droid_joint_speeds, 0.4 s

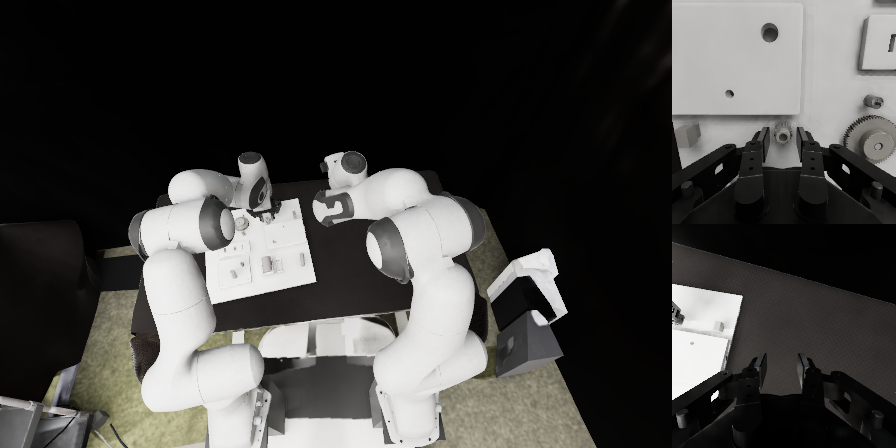R joints 10 15 6 -128 0 168 -49, 623 -73 180, 40 14 -91, 33 -94 0, 34. L joints 10 39 -15 -105 16 142 110, 637 192 37, -1 0 -100, -17 99 0, 30. Camera -175 -33 1194, 55 -3 -83, -6 -100 -1

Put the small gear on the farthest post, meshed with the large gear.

[0.00, 0.00, 0.00, 0.00, 0.00, 0.00, 0.00, 0.60, 0.00, 0.01, 0.00, 0.01, 0.00, 0.00, 0.00, 1.00]
